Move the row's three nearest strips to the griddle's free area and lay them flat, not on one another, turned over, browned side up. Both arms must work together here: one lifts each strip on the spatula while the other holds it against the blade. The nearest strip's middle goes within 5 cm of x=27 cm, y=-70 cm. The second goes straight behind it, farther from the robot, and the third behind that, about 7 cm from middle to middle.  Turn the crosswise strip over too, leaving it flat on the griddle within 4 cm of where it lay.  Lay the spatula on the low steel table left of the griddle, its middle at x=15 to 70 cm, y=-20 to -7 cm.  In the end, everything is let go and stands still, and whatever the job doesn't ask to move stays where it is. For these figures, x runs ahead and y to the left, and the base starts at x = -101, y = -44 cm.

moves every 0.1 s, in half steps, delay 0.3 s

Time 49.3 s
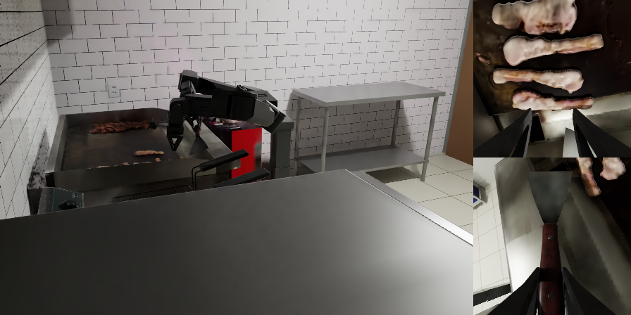C520 R458635712528572437407536500024e439589819 L438640658489599499485499599045e512579627

R497496481497504495490e490534488 L516522502501494496500
R494498483497504495490e487544490 L516520500501492496500
R497500479495504493490 L516520502501494496500
R492500483497504495490 L514518502e499518492
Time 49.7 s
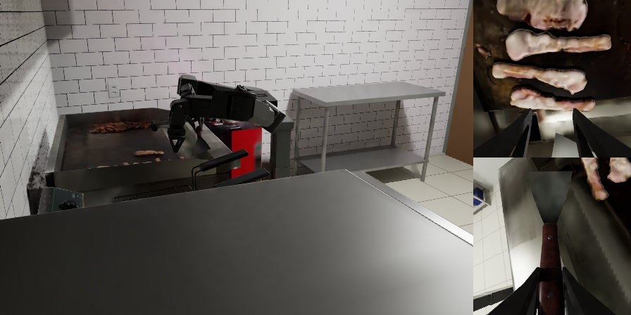C520 R460636709530571436408538499024e437594817 L439641658489599499477499597045e512580626

R489494490e495522495 L514516504e501516492
R485494494498506498490e496522501 L510512499
R487496494497506495490 L510508497
R491496495 L508508497
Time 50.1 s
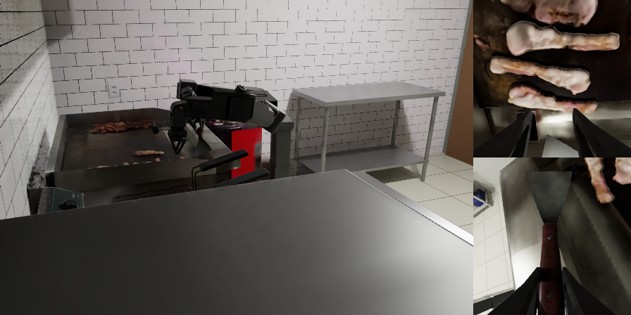C520 R462637707531570436408540499024e436599815 L441643658491600498473499596045e511581626

R488496496 L508508497
R490496497 L507506497
R488498498 L504504499
R492498499 L502504498
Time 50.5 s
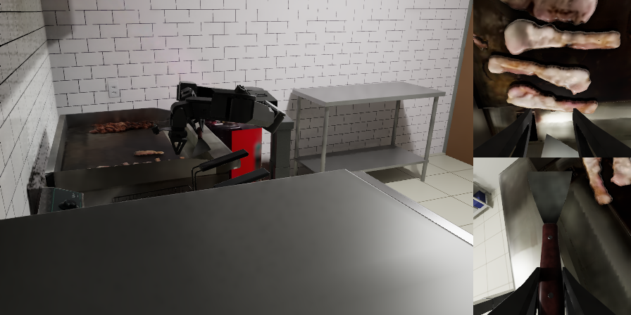C520 R461637706531570435409541500024e436601815 L441644658491600499473499596045e511581626

R494500501
R496500501
hold
hold
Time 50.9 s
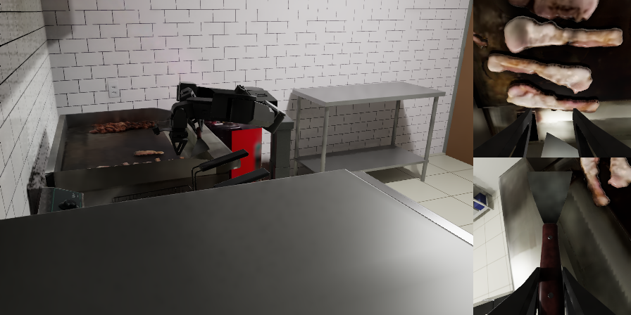C520 R460636706531569435409541500024e435602815 L442644658491600499473499596045e512582626

R497512495504498501490 L506516501501498494460
R493524493506496501490 L514532500502498488460
R491534493506498501490 L516542502504500484471
R499542494506498499490e492538485 L514544502504500484491
R495540495e494542489 L510544501506498485500
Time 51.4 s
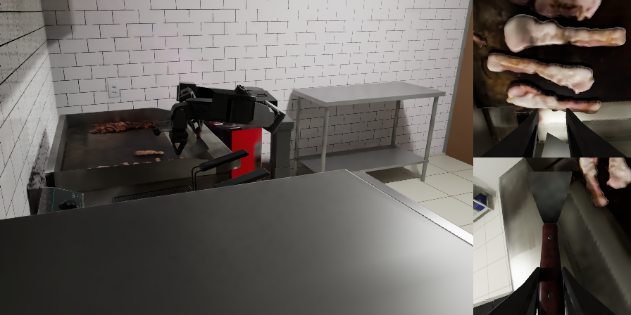C520 R460636706531569434409541500024e435602815 L442645658492600499473499596030e512582625

R491532491 L504544499507498483500
R489514492 L502524498503496490500
R497508495 L505512497501494494500e494514497
R504506499 L512512500e499514496
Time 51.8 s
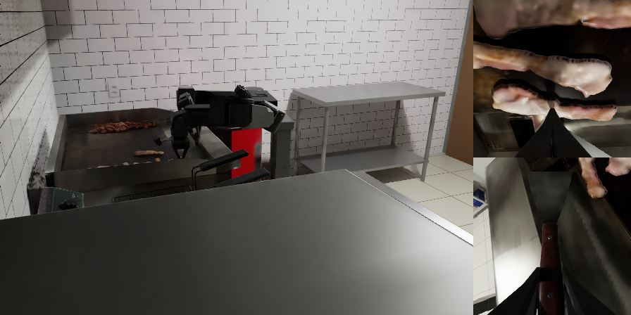C520 R458644705533571437409542501024e434608813 L446654659503600502474499597000e509585625

R504506499 L518512505
R504504499 L521512505
R502504500e498514498 L525512506
Re498516500 L525496506
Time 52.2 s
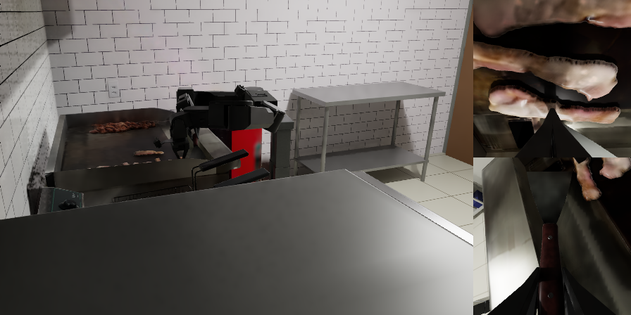C520 R456644704532570437409542501024e434609813 L446655658505600502472499596000e508586625

L523478505
L487476508500514498540
L452478509499524504540
L437486505497522504540
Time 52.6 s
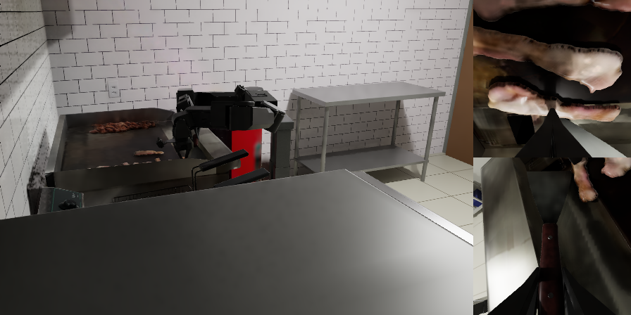C520 R457645704532571437409542500024e434610812 L449654659507600503472499596000e509587624

L439492505498518502540
L449498505498514500540
L465504501498506500531
L480510501498500502515
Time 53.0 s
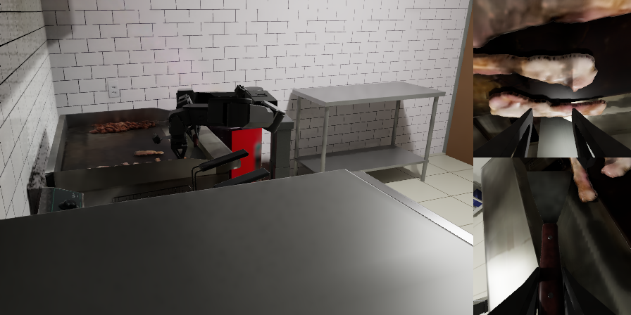C520 R457645704532571437409542500024e434611812 L444652661507600502489499599050e507585626

L488514500498498502505
L490514503
L492514503
Re500512500 L493508503
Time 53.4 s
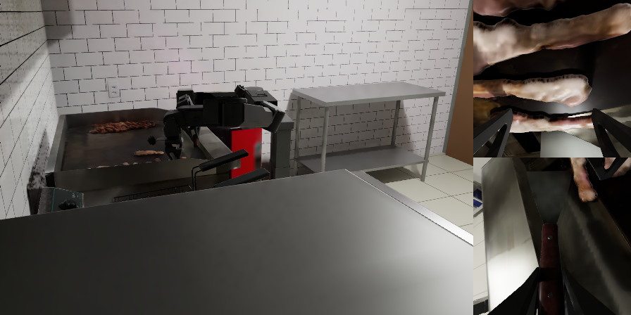C520 R457645704532571437409542500024e434611812 L440654661507600501493499600088e503585628

Re500512500 L492508503
L492510503
L493510503
L493508503
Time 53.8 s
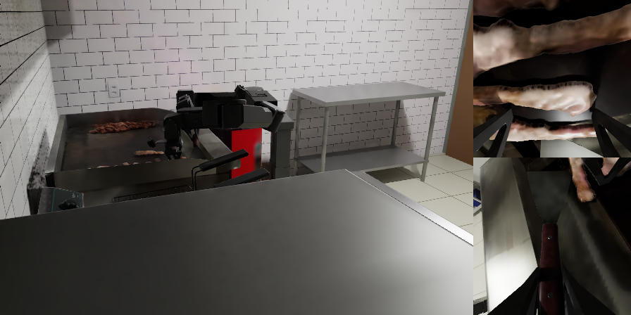C520 R456645704532571437409541501024e434611812 L439656661507600501492499600088e502586627

L492506503
L492506503
L493506503
L493506503
L493506503
L492506503
L492506503
L493506503
L493508503
L493506503
L493506503
L492506503
R498500500 L503500496500490500493
R496500499 L514494490500478500493
R494500499 L522494489500472498488
R496500499 L524494485502472498491
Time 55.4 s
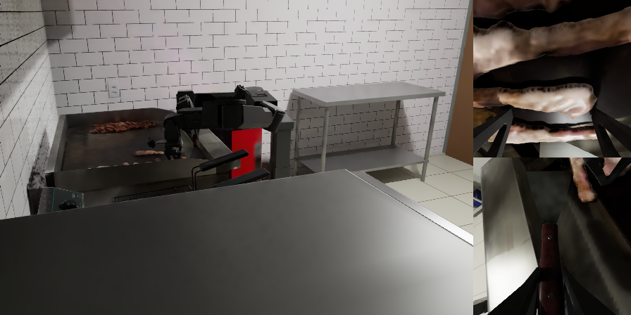C520 R456645704532571437409542501024e434612812 L439657661506600501490499600087e502586627

R490490497497500504490 L516496490502484500500
R484478496497500506490 L507496495
R475486494495502507490 L502496500
R469496493492502511490 L500496500
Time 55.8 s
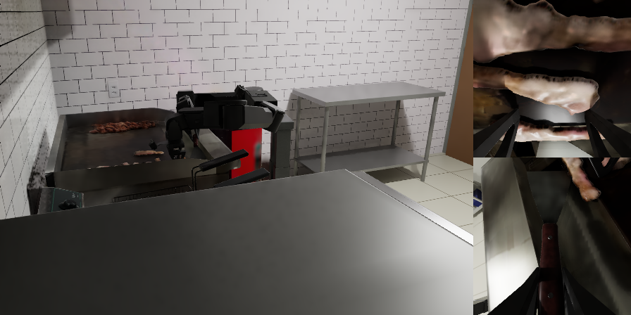C520 R457645704532571437409542500024e434612812 L441657658507600501474501596072e503587627

R470508496495502507490 L500496500
R476518499 L502496500
R478524497499508506490 L508494499502502500500
R485532492497510508490 L514494498
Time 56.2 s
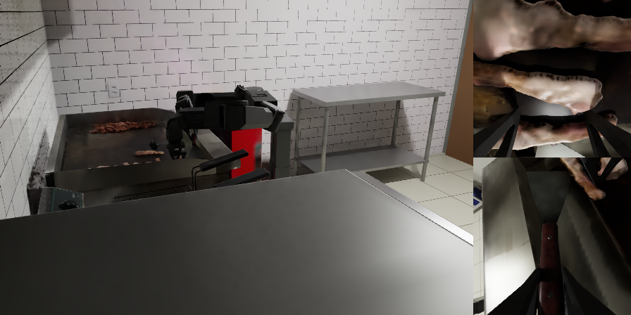C520 R455643703531570436408538497024e434612812 L442657658506600501473501596072e504587626

R495532491495510509490 L511492493502504500500
R499530490494508511490 L507492493
R501522492497506508490 L505494495500496498500
R497516492499506504490 L505494495500488498500
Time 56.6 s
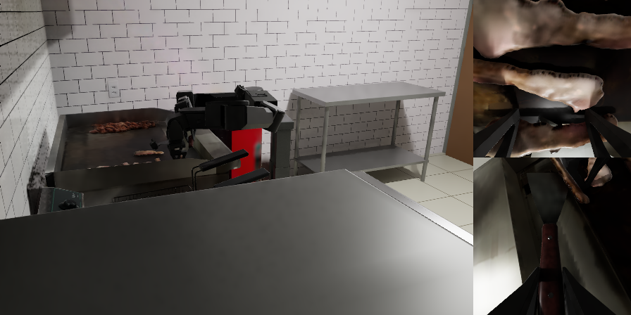C520 R451646701524569432405533500024e434613812 L442656658506600502474500596072e505587626

R498514498497504508490 L499476496500492500500
R499514504494502513490 L494458497
R500508512492502515490 L493446503500496502500
R508502517492500515490 L493444507499492504500
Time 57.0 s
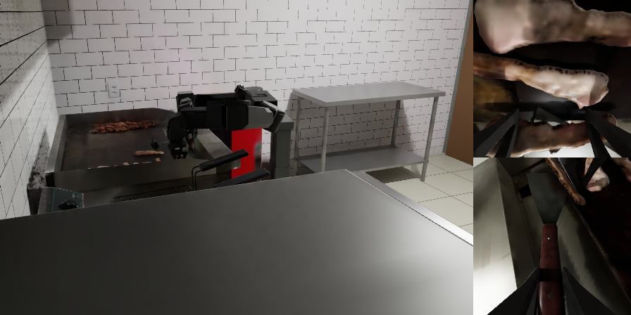C520 R452647699517568429404527502024e434614811 L443655657507600502471500596072e506586626

R495498534493504517490 L493446531499494504460
R484494542493506517490 L496448554499498506460
R478490555494508515490 L484452568497504508473
R471488560494510515490 L477460577497508508494
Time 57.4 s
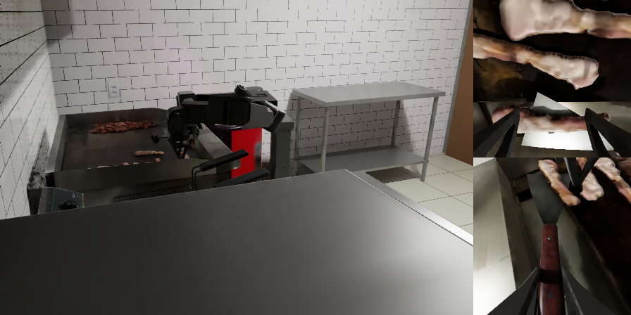C520 R452647699509564424401517502024e434614812 L444647657507600503467500594065e508583627

R474488555494508513490 L474470565497508506500
R474486555496508514490 L471474562497510506500
R472486557496510516490 L465476564499508506500
R467484564496512516490 L456476570499508506500
